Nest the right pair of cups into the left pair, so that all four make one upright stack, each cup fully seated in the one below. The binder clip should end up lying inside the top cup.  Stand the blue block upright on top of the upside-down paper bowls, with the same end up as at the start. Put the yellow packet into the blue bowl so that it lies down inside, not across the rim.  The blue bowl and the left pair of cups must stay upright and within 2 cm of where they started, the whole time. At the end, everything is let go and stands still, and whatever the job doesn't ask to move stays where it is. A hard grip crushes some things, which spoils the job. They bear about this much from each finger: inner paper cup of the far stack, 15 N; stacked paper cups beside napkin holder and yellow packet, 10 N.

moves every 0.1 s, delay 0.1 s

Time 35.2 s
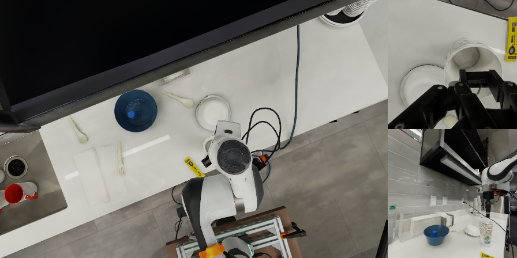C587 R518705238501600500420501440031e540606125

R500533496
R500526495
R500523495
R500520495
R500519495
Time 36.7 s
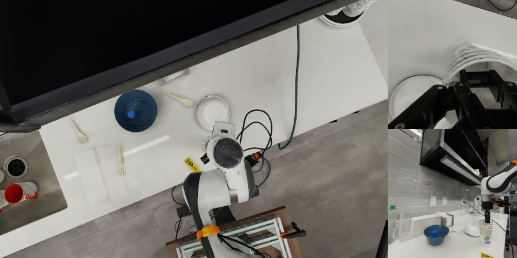C587 R518722238501600500420500440031e538606132

R500502495
R501502495
R501500496
R501499497500500501514
R501498497500500501506
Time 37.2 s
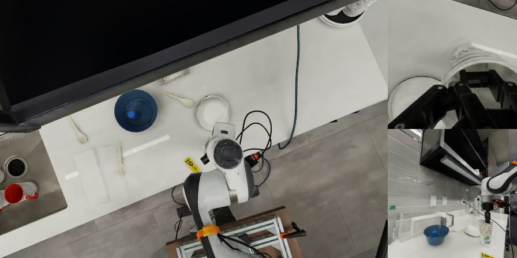C587 R518723238501600500420500440031e538606132

R501498498500500500506
R501499498
hold
hold
hold
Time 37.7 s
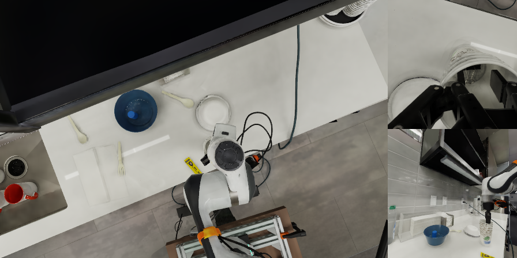C587 R518722237500600500420500441037e538606130

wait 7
R501486500
R501472500
R494454503500499500517
R488440506500499500517
R475454511499499500515
R464475515499500500506
R456496518
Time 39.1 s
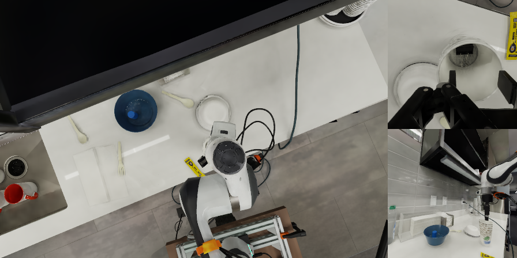C587 R514708239500600502421501439055e539606127

R465506516497502499500
R464511519497502499500
R463512522497502500500
R458511525498502500500
R465509522498502500500
